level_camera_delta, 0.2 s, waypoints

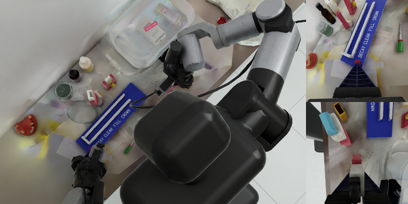R 74 1387 343, -18 97 -19, -74 0 67, 18. L -226 1411 87, -3 74 67, 90 31 -29, 0. Camera 1439, 0 98 19, 100 0 0

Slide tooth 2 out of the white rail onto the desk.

R503507500500500500495 L500500500500500500500
